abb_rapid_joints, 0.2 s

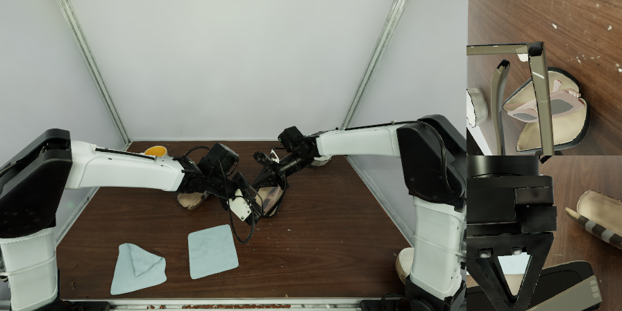R joints 28 117 82 -35 -61 -62, 310 -69 132, -26 85 -47, 97 25 -8, 0. L joints -54 114 78 -9 17 97, 273 -52 108, 16 -71 -68, -31 62 -72, 4. Camera -87 6 580, 77 0 -63, -1 -100 0
T_ROB_R: MoveAbsJ [28.3,116.7,82.1,-34.8,-60.8,-61.9], vmax, fine, tool0;
T_ROB_R: g_MoveTo 0.0;
T_ROB_L: MoveAbsJ [-53.6,114.4,77.7,-8.8,16.8,97.1], vmax, fine, tool0;
T_ROB_L: g_MoveTo 3.9;

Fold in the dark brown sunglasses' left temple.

T_ROB_R: MoveAbsJ [29.1,112.2,75.6,-29.1,-58.8,-60.5], vmax, fine, tool0;
T_ROB_R: g_MoveTo 0.5;
T_ROB_L: MoveAbsJ [-53.6,114.4,77.7,-8.8,16.7,97.1], vmax, fine, tool0;
T_ROB_L: g_MoveTo 0.0;
